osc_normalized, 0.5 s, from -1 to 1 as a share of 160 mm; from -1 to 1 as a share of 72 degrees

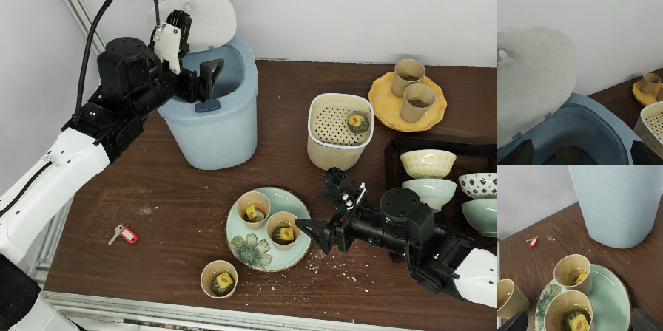R 265 -57 174, 43 83 -36, 81 -53 -24, 85. L 502 154 326, 82 -49 -29, -51 -86 1, 80. Camera -2 7 862, 46 8 -89, 4 -100 -7

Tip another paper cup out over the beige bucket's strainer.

[-0.317, -0.062, -0.359, -0.079, -0.038, 0.039, -0.81, 0.003, 0.003, -0.010, 0.003, 0.005, -0.002, -0.72]
